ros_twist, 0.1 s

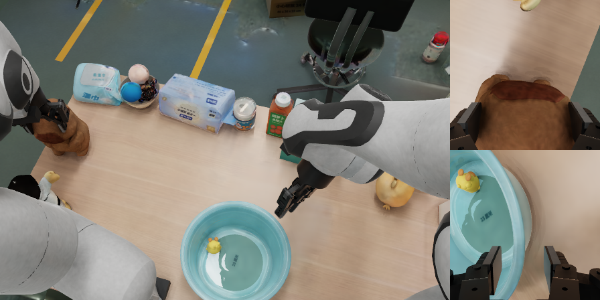R 264 -58 131, -38 30 -88, 70 -53 -48, 34. L 303 549 160, 1 0 -100, -35 94 0, 66. Camera -109 -14 968, 49 13 -86, 26 -97 0

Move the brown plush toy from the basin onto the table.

right_twist: {linear: {x: 0.000, y: 0.000, z: 0.000}, angular: {x: 0.00, y: 0.00, z: 0.00}}
right_gripper: {position: 0.034}
left_twist: {linear: {x: 0.000, y: 0.000, z: 0.000}, angular: {x: 0.00, y: 0.00, z: 0.00}}
left_gripper: {position: 0.085}
